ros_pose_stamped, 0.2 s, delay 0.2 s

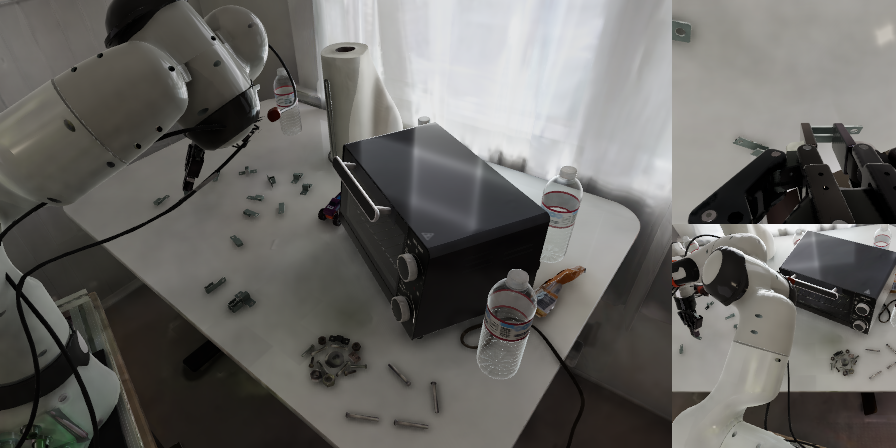R 315 470 58, -51 -10 -85, -17 -96 21, 21. Camera 190 -541 647, 35 70 -62, 86 -51 -9
pose: {position: {x: 0.3149, y: 0.4701, z: 0.0578}, orientation: {x: 0.957, y: -0.108, z: -0.257, w: 0.080}}
gripper: {position: 0.0207}

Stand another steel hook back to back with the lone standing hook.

pose: {position: {x: 0.3124, y: 0.4249, z: 0.0643}, orientation: {x: 0.923, y: -0.303, z: -0.222, w: 0.083}}
gripper: {position: 0.0000}
